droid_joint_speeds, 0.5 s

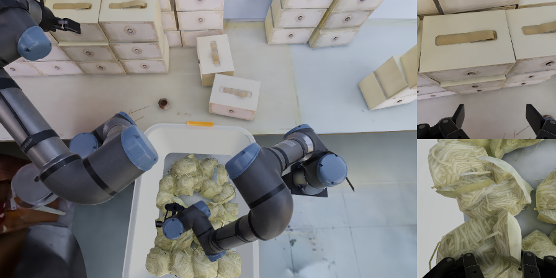R joints 36 -140 -99 -23 85 128, -265 153 -143, -1 16 -99, -4 -99 -16, 50. L joints -45 -53 -111 -85 70 42, 375 529 411, 47 -1 -88, -2 -100 0, 87. Camera -200 -15 1087, 31 2 -95, 9 -100 1

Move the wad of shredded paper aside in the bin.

[0.00, 0.05, -0.03, -0.02, 0.00, 0.00, 0.89, 0.00, 0.00, 0.00, 0.00, 0.00, 0.00, 0.00]
